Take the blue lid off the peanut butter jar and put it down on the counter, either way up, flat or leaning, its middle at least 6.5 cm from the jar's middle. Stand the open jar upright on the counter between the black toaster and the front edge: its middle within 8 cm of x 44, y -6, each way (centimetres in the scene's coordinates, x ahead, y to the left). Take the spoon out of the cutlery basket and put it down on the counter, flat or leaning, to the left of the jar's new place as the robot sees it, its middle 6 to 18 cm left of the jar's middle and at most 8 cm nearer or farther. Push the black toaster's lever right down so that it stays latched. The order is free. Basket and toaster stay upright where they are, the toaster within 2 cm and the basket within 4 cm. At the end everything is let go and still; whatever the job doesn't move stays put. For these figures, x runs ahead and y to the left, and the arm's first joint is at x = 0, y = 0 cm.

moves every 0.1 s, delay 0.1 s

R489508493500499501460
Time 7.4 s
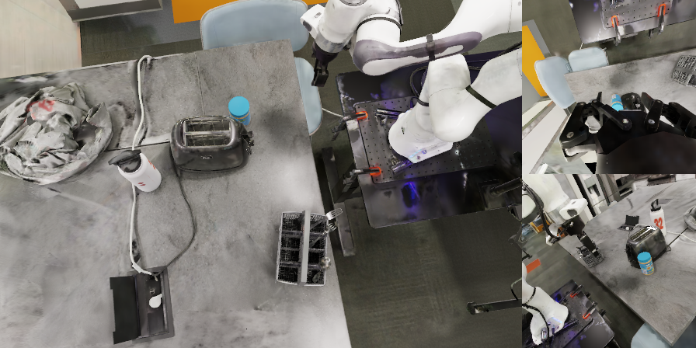C575 R531775400488599500496500400088e655686378

R479515485500498501460
R471522479500497502460
R466526474500497501460
R464528473500498501460
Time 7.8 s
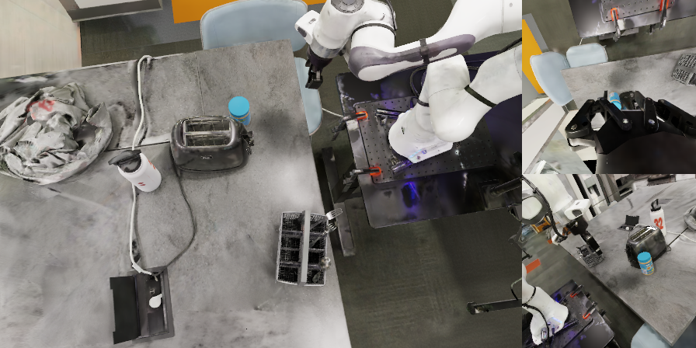C575 R526778397486599500499500400059e650685379

R463527472500498501460
R472518481500499501460
R471517481500500501466
R468516480500500501476
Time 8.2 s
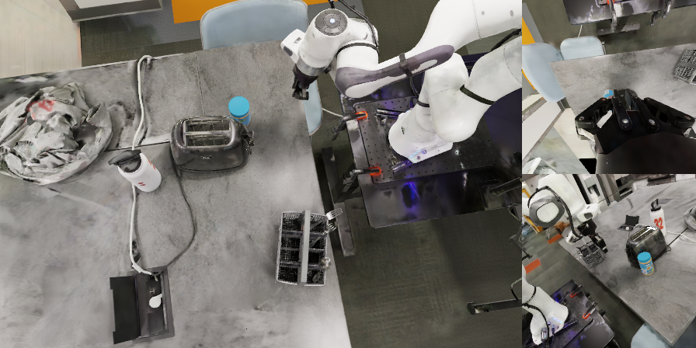C575 R517786390485599501502501400018e639682379

R464519476499500501487
R471515481
R469518481
R467519480500501500500
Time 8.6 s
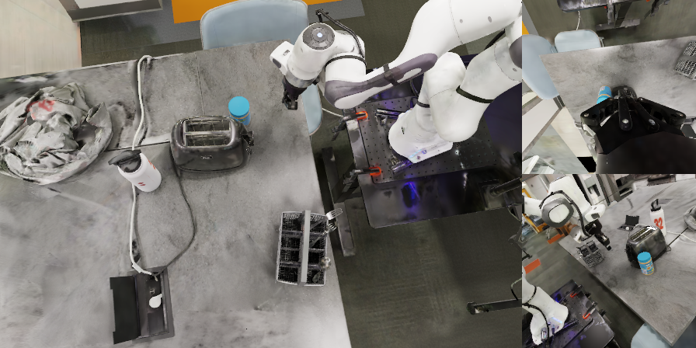C575 R510791384484599500503501400000e629680378

R463521476500500501500
R471517481
R470519480
R467520480
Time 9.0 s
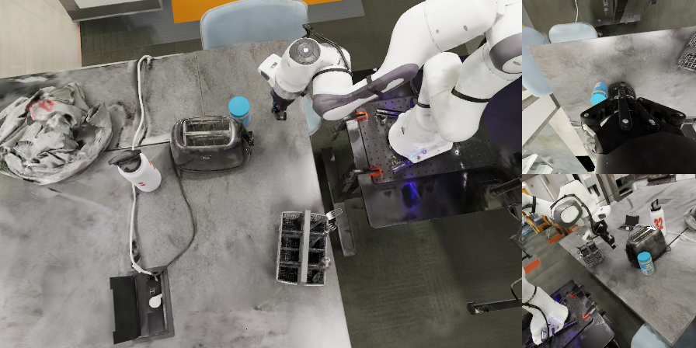C575 R502797378483599501504502400000e619680377

R465520478
R470517481
R473517484499500500500
R476515486
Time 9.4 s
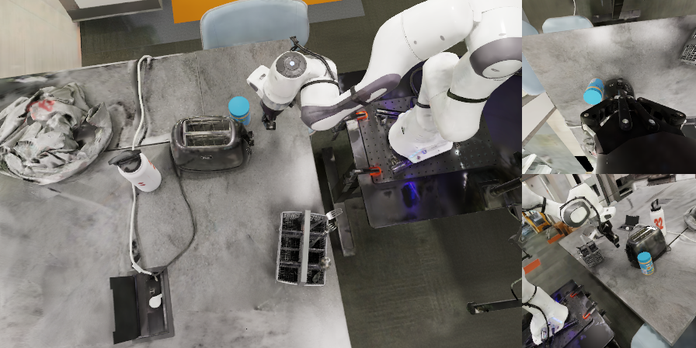C575 R495802374483598501504502400000e609681375

R479513488
R482511489
R484509490
R486507491
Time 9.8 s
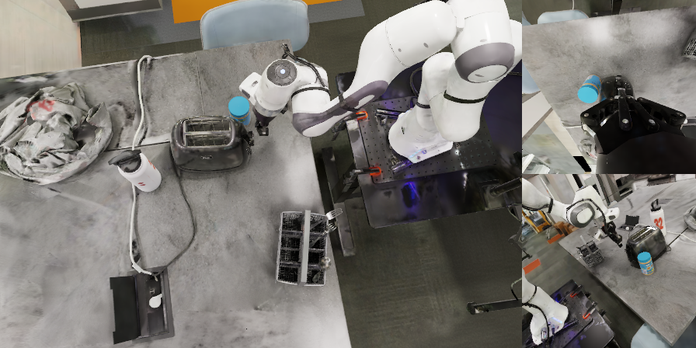C575 R489806370483599501505502400000e602682373

R488506491
R488506491
R489506491499501501500
R490506492
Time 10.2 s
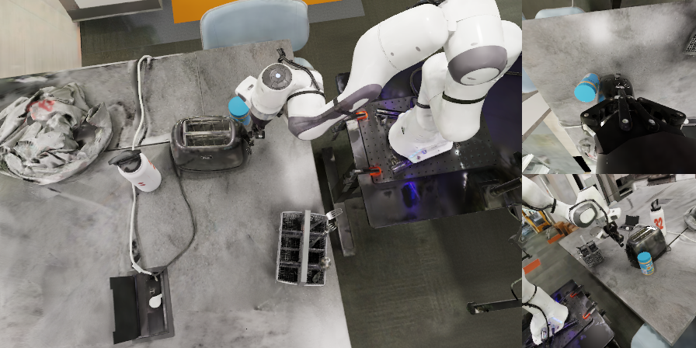C575 R486808369483598501506502400000e598683373

R492505494
R494503495
R495501496
R496500496
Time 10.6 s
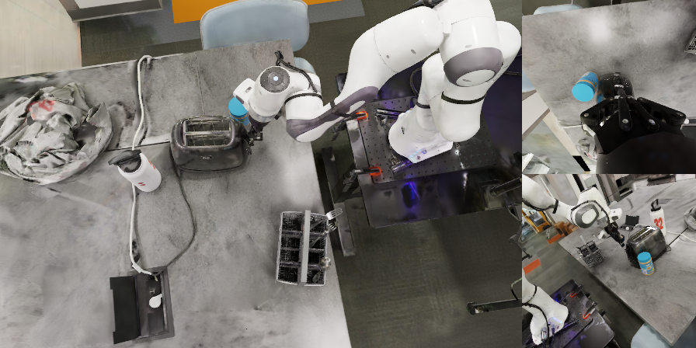C575 R485809368482598501506502400000e597684372

R497500496
R498501496
R498501498
hold
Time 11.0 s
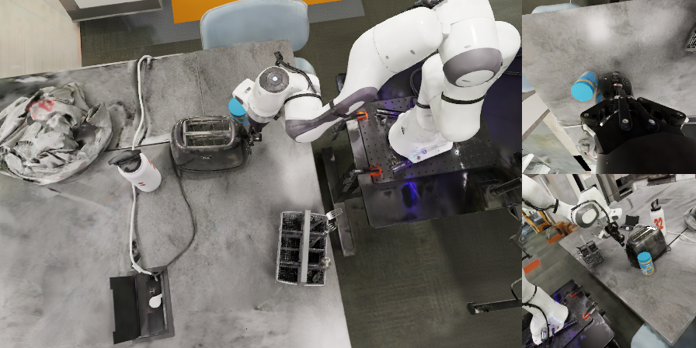C575 R484809367482598500505501400000e596684372

hold
hold
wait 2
R504510503
R507520505
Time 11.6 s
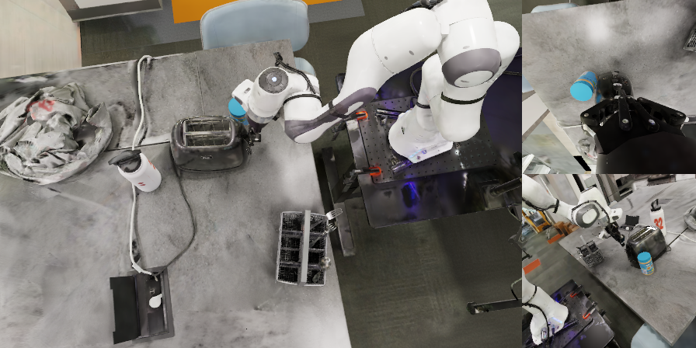C575 R484809367482598500505501400000e596684372

R508528505
R508533505
R506534505
R504533505
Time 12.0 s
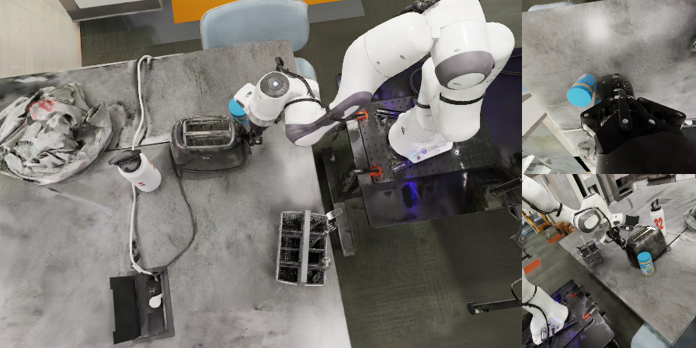C575 R485816367482598500504501400000e592686371

R504530505
R504530505
R505529505
R505523504
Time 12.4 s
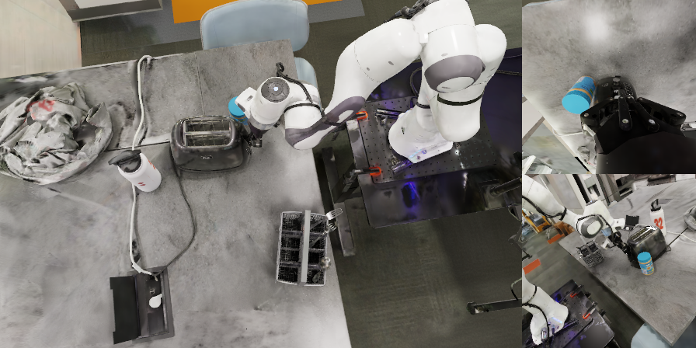C575 R485823367481598500503500400000e588687370

R505521504
R505519504
R505518504
R505518504
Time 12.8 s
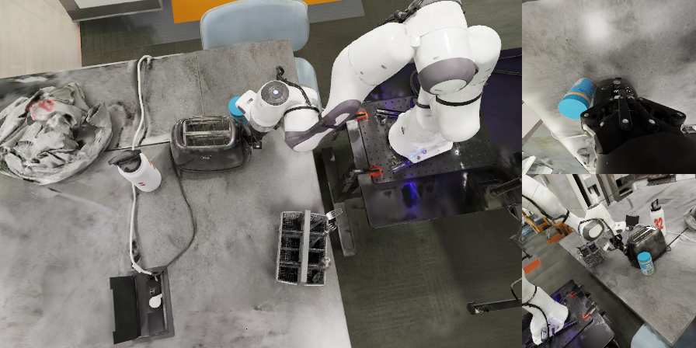C575 R485827367481598500503501400000e585689370

R505519504
R505519504
R505516504
R505513504
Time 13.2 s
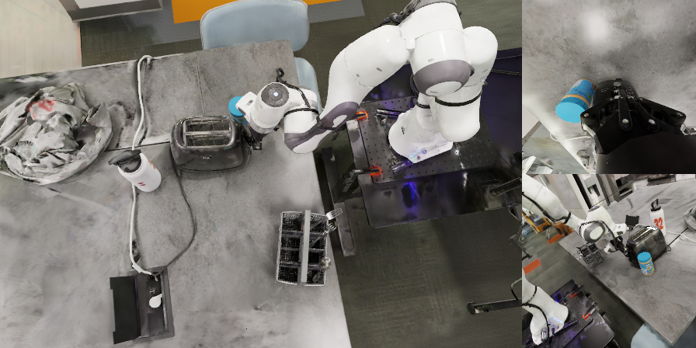C575 R485830367481598500503501400000e583690370

R505511504
R505509504
R505508504
R505506504
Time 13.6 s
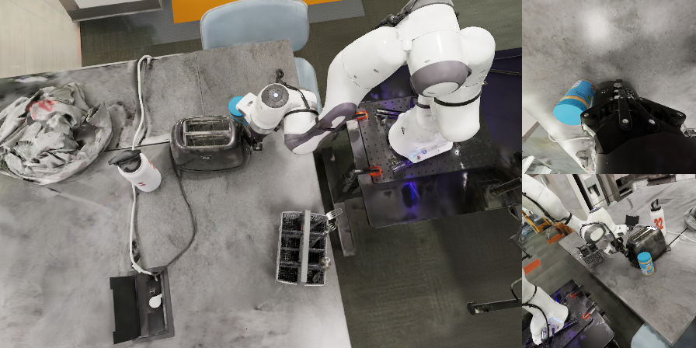C575 R485831367481598500504501400000e582691370

R505506504
R505506504
R505506504
R505506504
R505506504
R505506504
R505506504
R505506504
R505506504
R510489500500500499540
R515471496500501500540
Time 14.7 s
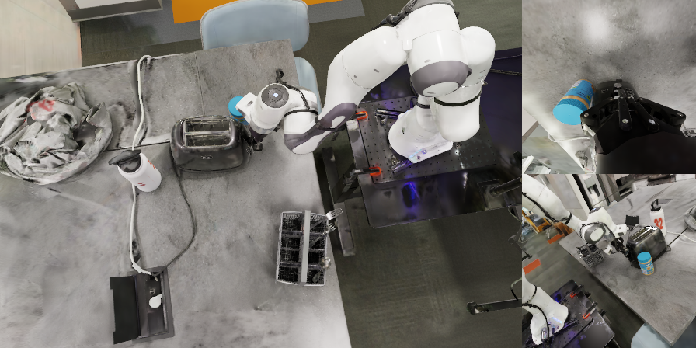C575 R485831367481598500504501400001e583690370

R527459480498505502540
R539449464496509503539
R545449456495510503529
R547453457495510503519
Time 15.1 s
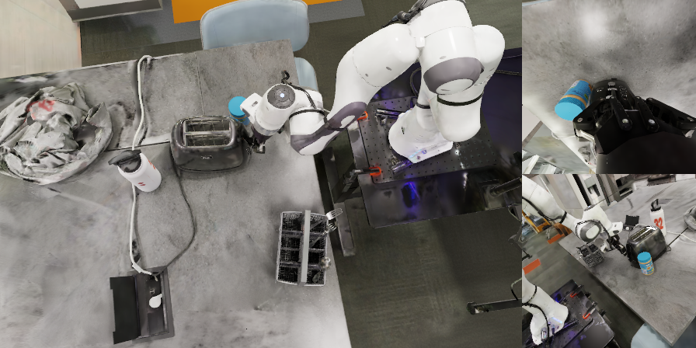C575 R487826364479598499500499400032e587688370

R545458463495509503509
R536468477497507502500
R534471478497507503500
R533472475497508503500
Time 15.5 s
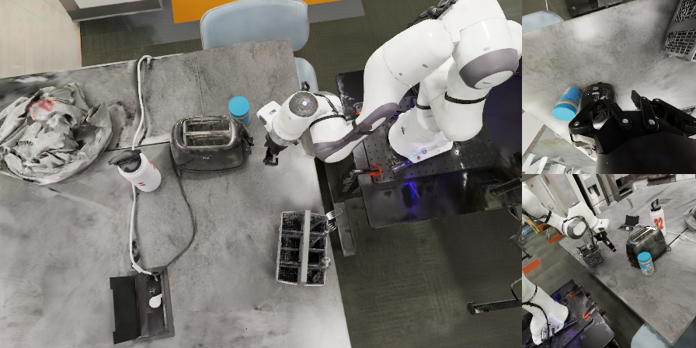C575 R497815350475597495491492401050e602682370

R535471470497510504500
R529474475498508503500
R530474475497508504500
R530474474497509504500
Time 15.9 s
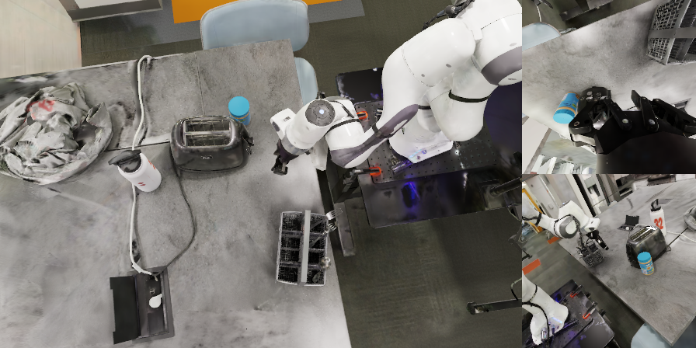C575 R504810341472596493483488402050e611681371

R533473470496510505500
R528477476497508505500
R529477475497508505500
R529477474497509506500
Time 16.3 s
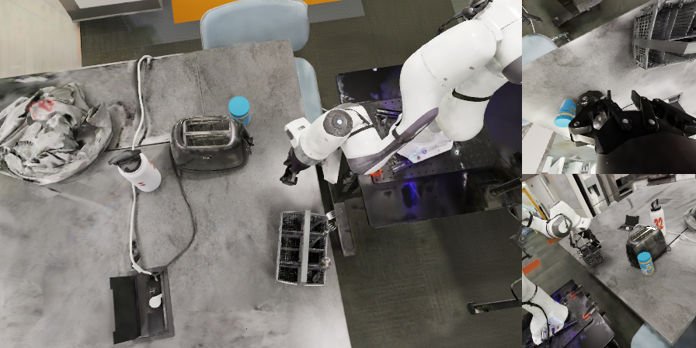C575 R511805331469595491476483404050e619680371

R530476470496510506500
R525479477497508506500
R525480477497509506500
R526481475496510507500
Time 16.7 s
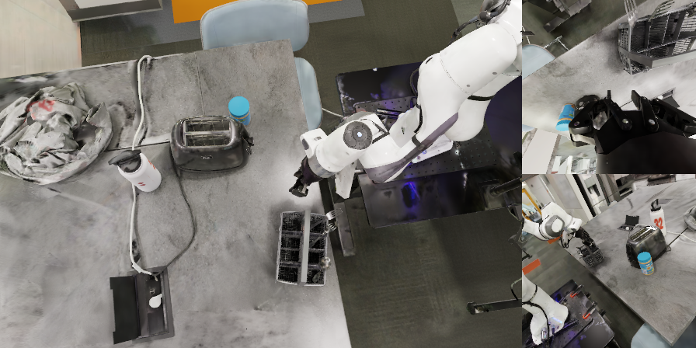C575 R517801321465593490469478407050e627680370

R528481471496511507500
R522483480497509506500
R521484480497510507500
R520484479497512507500
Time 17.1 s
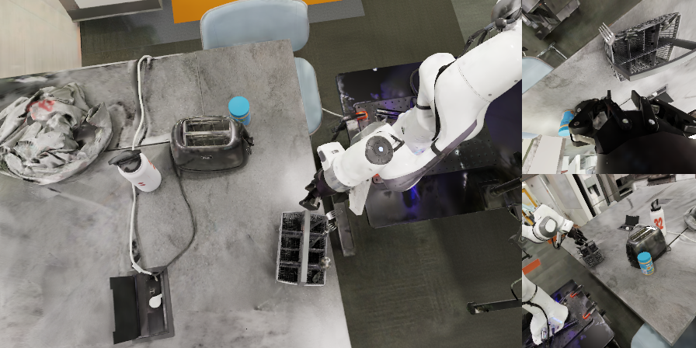C575 R524799311461591488463473411050e632680369

R523485473496513508500
R518486481497511507500
R516487480497511508500
R515489479497512509500
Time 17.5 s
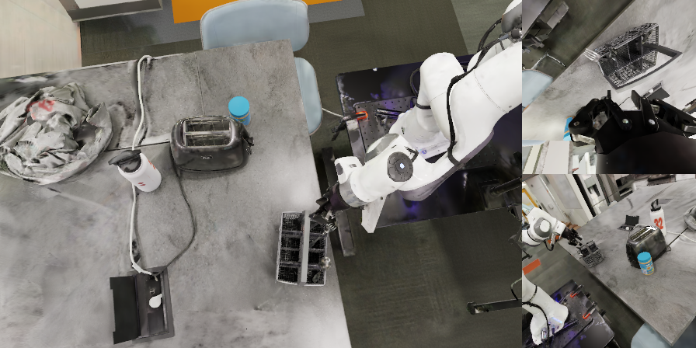C575 R532797300456589488455466417050e639682366

R517490473496514509500
R513490480497511508500
R511491477497512509500
R509493474496513509500
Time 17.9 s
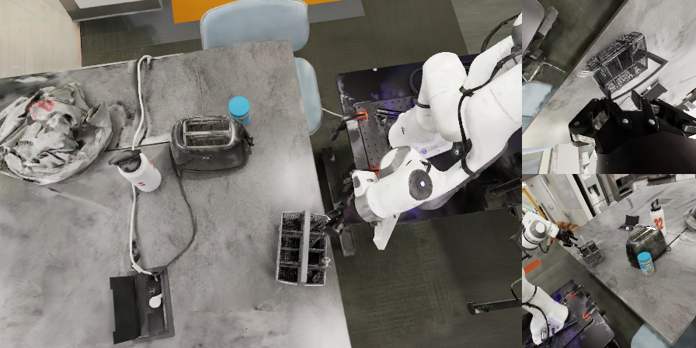C575 R538797291451587488448461424050e644684362

R510495467495514510500
R506494475497512509500
R505498474497512509500
R503502473496513510500
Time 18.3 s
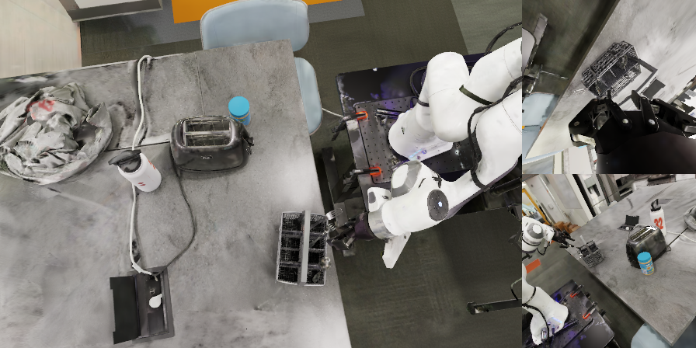C575 R544799281446584489442454433050e649686355

R503506471496514510500
R501504475497512510500
R496505480498510509500
R492505485498509509500
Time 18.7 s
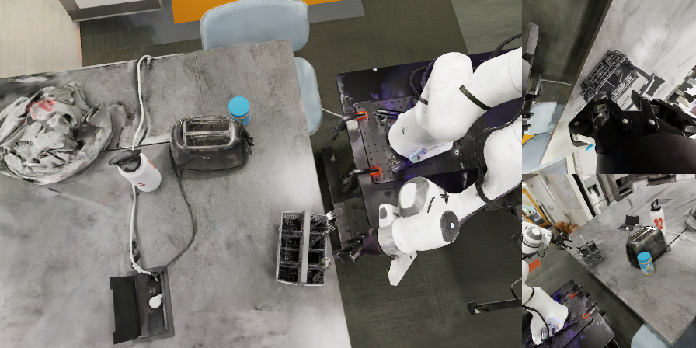C575 R548803272442581491437449442050e653690347

R490505488498508508500
R490504490499507508500
R491502491499506507500
R491500491499505507500
